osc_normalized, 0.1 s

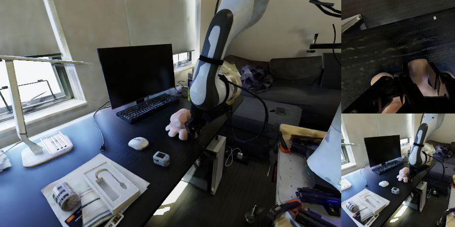R 463 -31 26, 14 -5 -99, 29 96 -1, 32. Camera 212 533 435, 50 -74 -44, -84 -54 -5

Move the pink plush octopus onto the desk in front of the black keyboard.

[-0.001, -0.001, -0.010, 0.000, 0.000, 0.000, 0.99]
